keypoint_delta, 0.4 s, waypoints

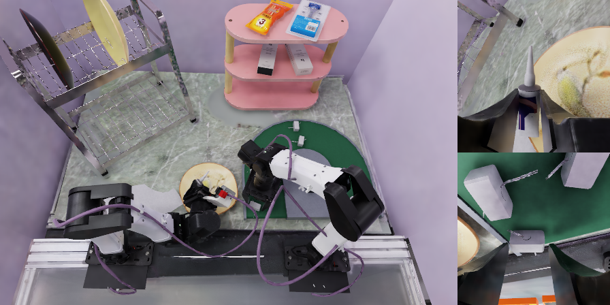R 114 912 335, 1 100 -1, 92 -1 -39, 49. L -73 876 383, 13 16 98, 73 65 -20, 26. Camera 962, 2 87 50, 100 -3 0

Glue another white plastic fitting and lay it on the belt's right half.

R500503500505501496497500501 L500500500481483505519517495
